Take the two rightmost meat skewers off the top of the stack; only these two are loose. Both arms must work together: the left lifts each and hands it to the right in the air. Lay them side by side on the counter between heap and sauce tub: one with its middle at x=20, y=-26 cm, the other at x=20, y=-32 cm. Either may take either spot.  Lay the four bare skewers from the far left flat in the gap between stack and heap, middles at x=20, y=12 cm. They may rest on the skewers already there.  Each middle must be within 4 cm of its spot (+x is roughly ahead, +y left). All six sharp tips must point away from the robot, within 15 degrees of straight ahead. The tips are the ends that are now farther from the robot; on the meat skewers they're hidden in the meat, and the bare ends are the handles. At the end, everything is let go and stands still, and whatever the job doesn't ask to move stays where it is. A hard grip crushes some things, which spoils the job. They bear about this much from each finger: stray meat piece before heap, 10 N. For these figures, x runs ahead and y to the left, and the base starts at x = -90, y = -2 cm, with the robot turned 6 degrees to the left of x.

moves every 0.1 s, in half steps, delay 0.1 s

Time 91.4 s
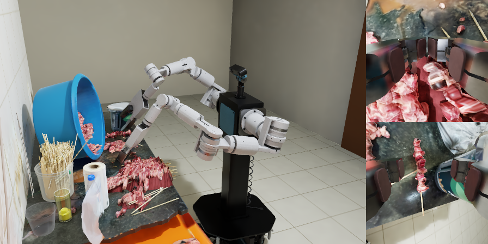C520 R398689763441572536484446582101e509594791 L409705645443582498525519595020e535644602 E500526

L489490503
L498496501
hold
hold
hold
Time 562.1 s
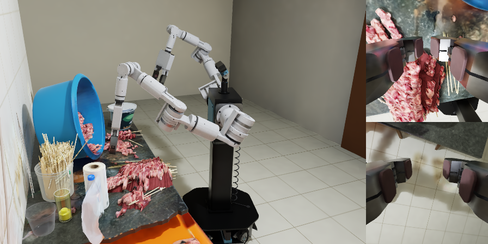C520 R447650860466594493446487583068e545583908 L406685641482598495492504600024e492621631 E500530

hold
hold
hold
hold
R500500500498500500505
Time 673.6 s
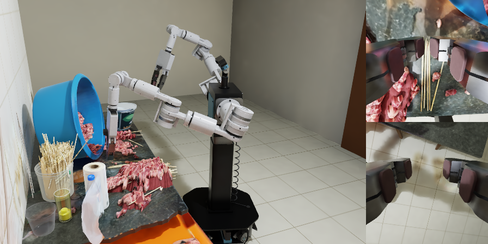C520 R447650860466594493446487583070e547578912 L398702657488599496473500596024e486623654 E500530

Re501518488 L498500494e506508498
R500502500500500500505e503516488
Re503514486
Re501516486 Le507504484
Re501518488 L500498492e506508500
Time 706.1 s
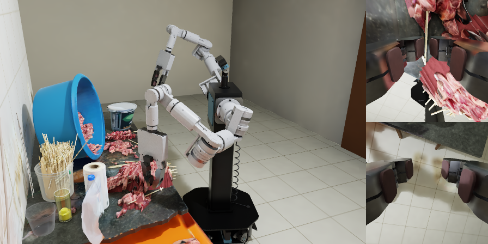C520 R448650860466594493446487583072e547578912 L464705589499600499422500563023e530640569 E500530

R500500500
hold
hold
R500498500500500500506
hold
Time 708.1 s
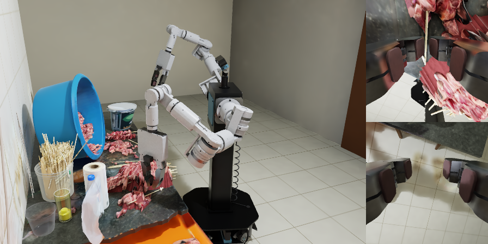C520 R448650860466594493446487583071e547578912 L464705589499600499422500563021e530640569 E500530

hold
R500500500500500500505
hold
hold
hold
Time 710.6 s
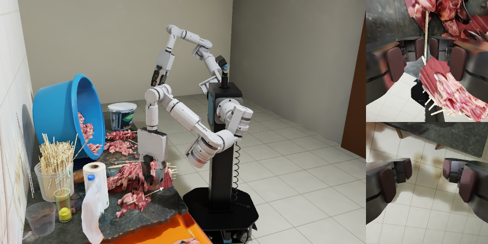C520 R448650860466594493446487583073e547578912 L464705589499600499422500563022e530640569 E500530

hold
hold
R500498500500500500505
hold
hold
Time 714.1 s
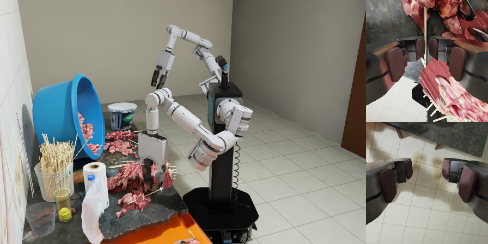C520 R448650861466594493446487583068e547578912 L464710589499600500425499566022e531642568 E500530

R500500500500500500505 L500510500
L500508500
L500508500
L500508500
R500500500500500500505 L500508500
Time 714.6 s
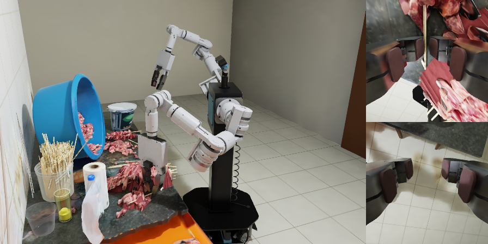C520 R448650861466594493446487583073e547578912 L464713589499600500425500566023e532643568 E500530

L502506500
L502506500
L500506500
hold
L500502498
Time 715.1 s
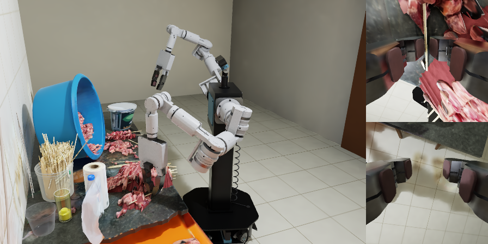C520 R448650860466594493446487583072e547578912 L464714589499600500425500566021e532644567 E500530

L500504500
L500504500
L500504500
L500504500
L500504500
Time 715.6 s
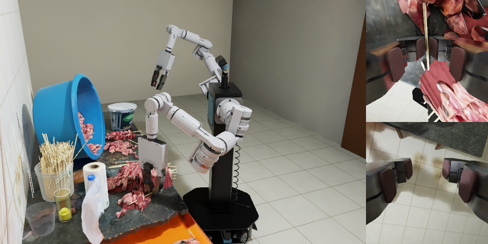C520 R448650860466594493446487583067e547578912 L464715589499600500425500566023e532644567 E500530

R500498500500500500505 L500504500
L500504500
L500504500
L500506500
R500500500500500500506 L500504498
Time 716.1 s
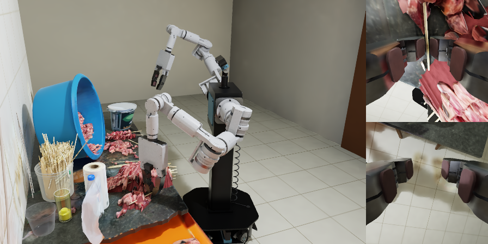C520 R447650860466594493446487583073e546578912 L464715589499600500425499566022e533644567 E500530

L500506498
L502504500
L500500500500500500500
L500500500
L508504496
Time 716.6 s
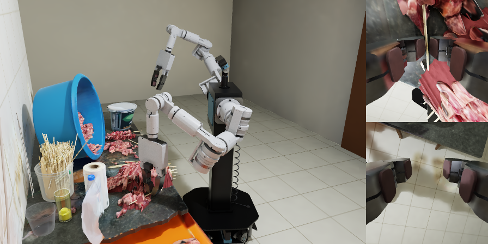C520 R447650860466594493446487583071e546578912 L463715589498600500425498566022e533644567 E500530

L504494500
R500500500500500500505 L500496500
hold
hold
hold
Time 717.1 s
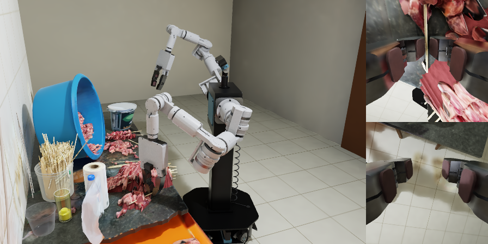C520 R447650860466594493446487583067e546578912 L464715589499600500425499566022e533644567 E500530

R500500500500500500506
hold
hold
hold
hold
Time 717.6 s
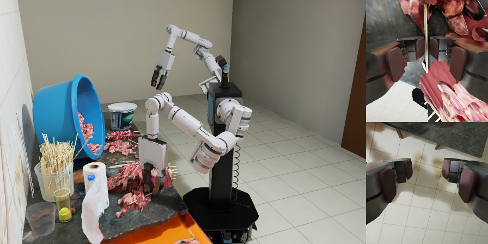C520 R447650860466594493446487583073e546578912 L464715589499600500425499566022e533644567 E500530

hold
hold
R500500500500500500505
hold
hold
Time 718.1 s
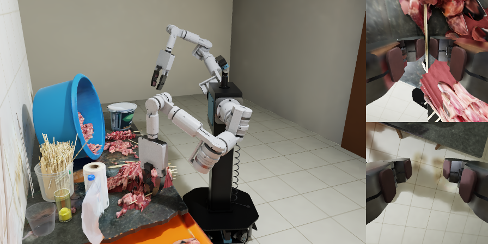C520 R447650860466594493446487583070e546578912 L464715589499600500425499566022e533644567 E500530

hold
R500500500500500500505
hold
hold
hold
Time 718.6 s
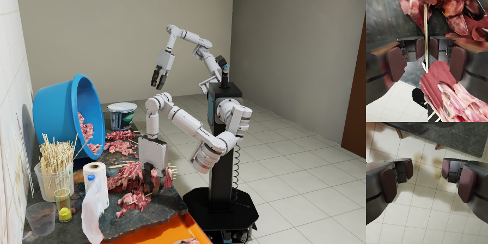C520 R447650860466594493446487583068e546578912 L464715589499600500425499566022e533644567 E500530

R500500500500500500505
hold
hold
hold
hold
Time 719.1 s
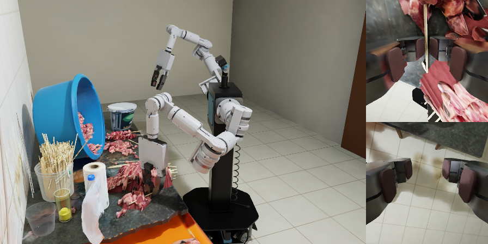C520 R447650860466594493446487583073e546578912 L464715589499600500425499566022e533644567 E500530

hold
hold
R500500500500500500505
hold
hold
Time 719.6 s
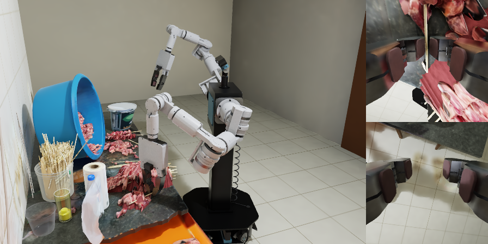C520 R447650860466594493446487583068e546578912 L464715589499600500425499566022e533644567 E500530

hold
R500500500500500500505
hold
hold
hold
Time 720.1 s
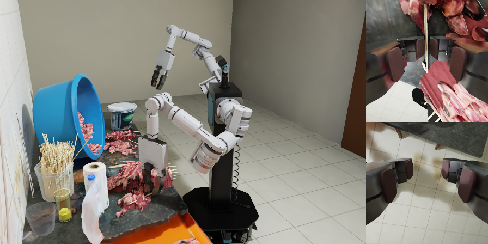C520 R447650860466594493446487583069e546578912 L464715589499600500425499566022e533644567 E500530

R500500500500500500505
hold
hold
R500500500500500500505
hold
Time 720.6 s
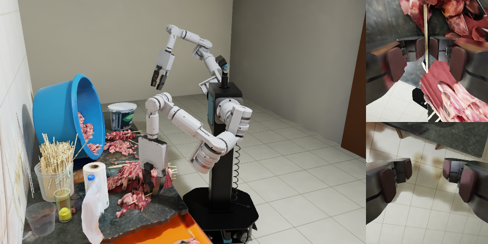C520 R447650860466594493446487583073e546578912 L464715589499600500425499566022e533644567 E500530

hold
hold
R500500500500500500505
hold
hold
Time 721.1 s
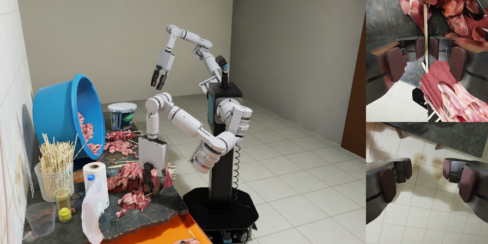C520 R447650860466594493446487583069e546578912 L464715589499600500425499566022e533644567 E500530

hold
hold
hold
hold
L500502500498494498500
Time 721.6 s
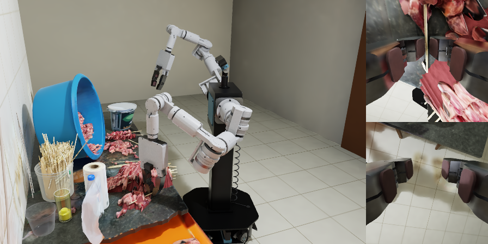C520 R447650860466594493446487583070e546578912 L464715589499600500425499566022e533644567 E500530

L500504500498490498500
L500504500
L500504500
R500500500500500500505 L500502500500500500494
L500500500500500500494
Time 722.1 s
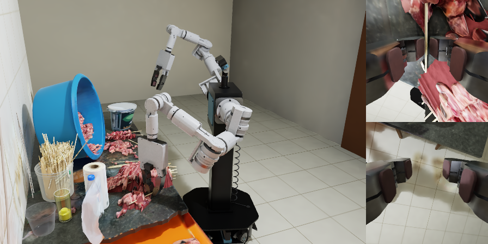C520 R447650860466594493446487583073e546578912 L464715589500600500422500563017e532644567 E500530

hold
hold
R500498500500500500505
hold
hold
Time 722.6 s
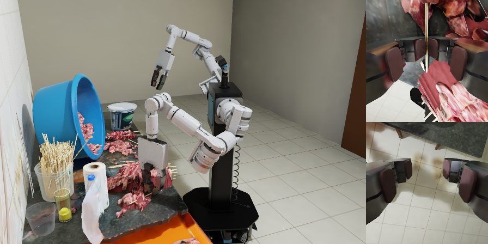C520 R447650860466594493446487583067e546578912 L464715589500600500422500563016e532644567 E500530

hold
hold
hold
hold
R500500500500500500506
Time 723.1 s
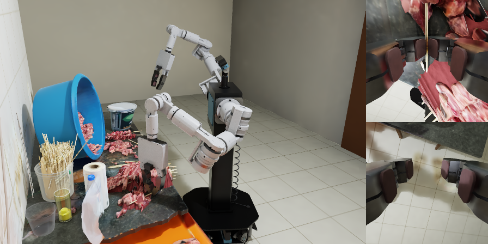C520 R447650860466594493446487583072e546578912 L464715589500600500422500563016e532644567 E500530

hold
hold
hold
R500500500500500500505
hold
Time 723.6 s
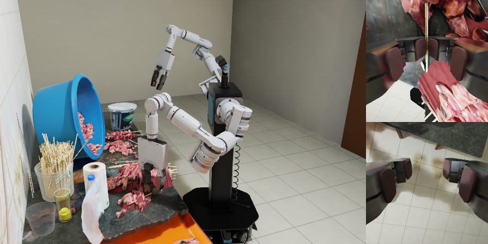C520 R447650860466594493446487583072e546578912 L464715589500600500422500563016e532644567 E500530

hold
hold
hold
hold
hold
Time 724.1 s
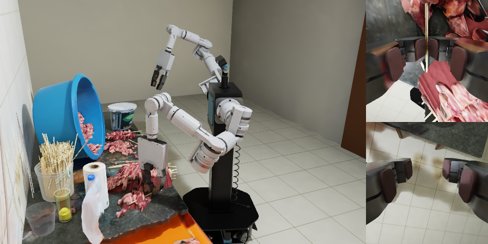C520 R447650860466594493446487583067e546578912 L464715589500600500422500563016e532644567 E500530

R500500500500500500505
hold
hold
hold
R502500500500500500505
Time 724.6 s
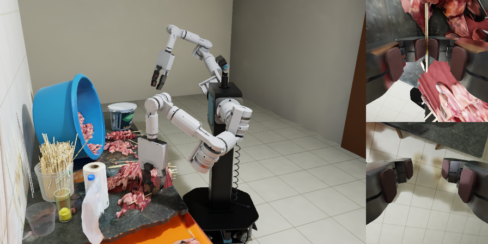C520 R447650860466594493446487583073e546578912 L464715589500600500422500563016e532644567 E500530

hold
hold
hold
hold
hold
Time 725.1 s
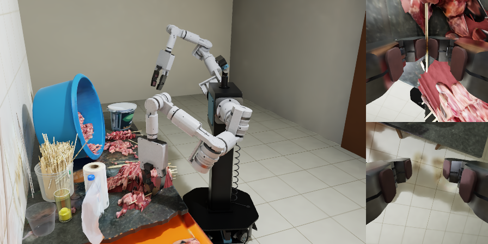C520 R447650860466594493446487583071e546578912 L464715589500600500422500563016e532644567 E500530

hold
R500500500500500500505
hold
hold
hold
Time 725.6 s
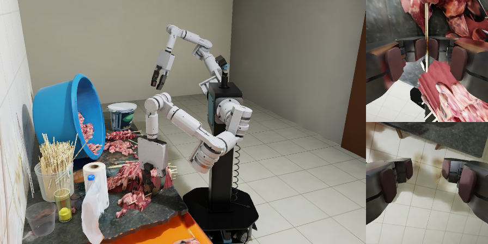C520 R447650860466594493446487583068e546578912 L464715589500600500422500563016e532644567 E500530

R500500500500500500505
hold
hold
hold
hold
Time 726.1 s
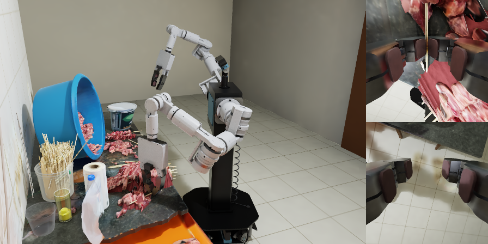C520 R447650860466594493446487583073e546578912 L464715589500600500422500563016e532644567 E500530

L502492500
L502484500
R500500500500500500506 L500478500
L498472500
L498472502
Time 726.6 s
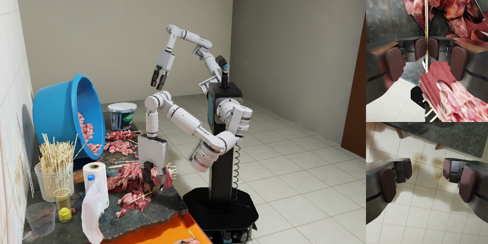C520 R447650860466594493446487583069e546578912 L464712588500600499422501562016e532643568 E500530

L498484502
L498496500
hold
hold
hold
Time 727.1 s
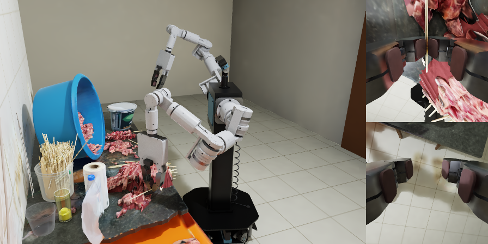C520 R447650860466594493446487583071e546578912 L464710588500600499422500562016e531641568 E500530

hold
hold
hold
R500500500500500500505
hold
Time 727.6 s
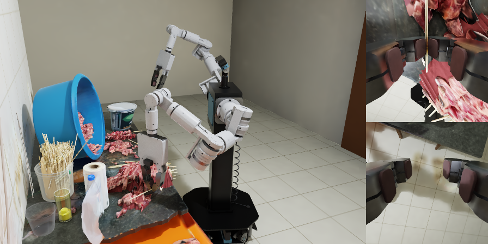C520 R447650860466594493446487583073e546578912 L464710588500600499422500562016e531641568 E500530

hold
hold
R500500500500500500506
hold
hold
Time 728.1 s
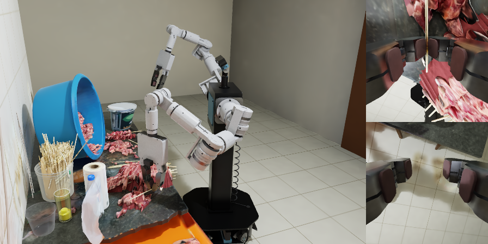C520 R447650860466594493446487583069e546578912 L464710588500600499422500562016e531641568 E500530

hold
hold
hold
hold
hold
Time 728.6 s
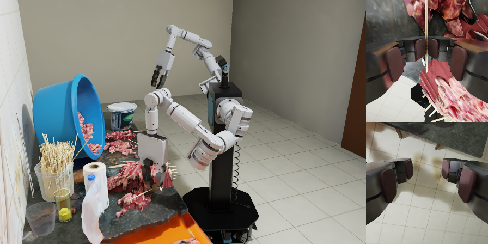C520 R448650860466594493446487583071e546578912 L464710588500600499422500562016e531641568 E500530

hold
hold
hold
R500500500500500500505
hold
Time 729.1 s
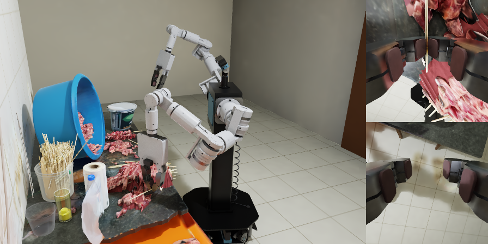C520 R448650860466594493446487583073e546578912 L464710588500600499422500562016e531641568 E500530

hold
hold
R500500500500500500505
hold
hold
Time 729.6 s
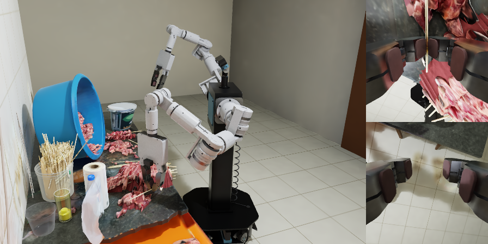C520 R448650860466594493446487583068e546578912 L464710588500600499422500562016e531641568 E500530

hold
hold
hold
hold
R500500500500500500505
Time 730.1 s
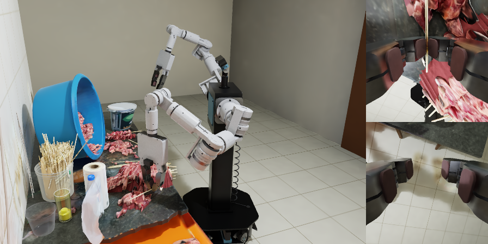C520 R448650860466594493446487583071e546578912 L464710588500600499422500562016e531641568 E500530

hold
hold
hold
R500500500500500500505
hold
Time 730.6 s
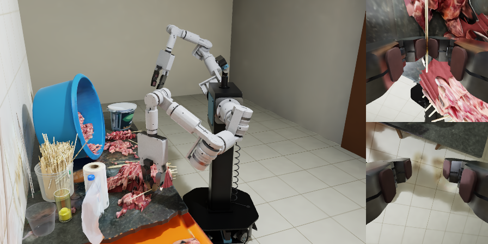C520 R448650860466594493446487583072e546578912 L464710588500600499422500562016e531641568 E500530

hold
hold
hold
hold
hold
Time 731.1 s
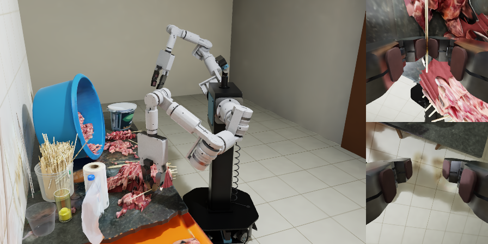C520 R448650860466594493446487583067e546578912 L464710588500600499422500562016e531641568 E500530

R500500500500500500505
hold
hold
hold
R500500500500500500505
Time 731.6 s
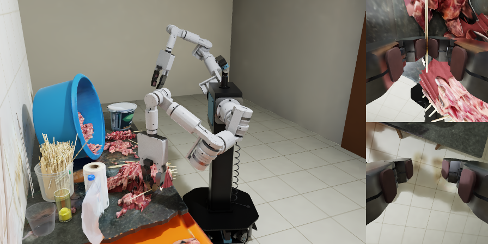C520 R448650860466594493446487583073e546578912 L464710588500600499422500562016e531641568 E500530

hold
hold
hold
R500500500500500500505
hold
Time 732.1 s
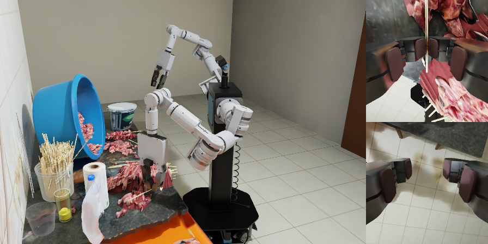C520 R448650860466594493446487583072e546578912 L464710588500600499422500562016e531641568 E500530

hold
hold
hold
hold
hold
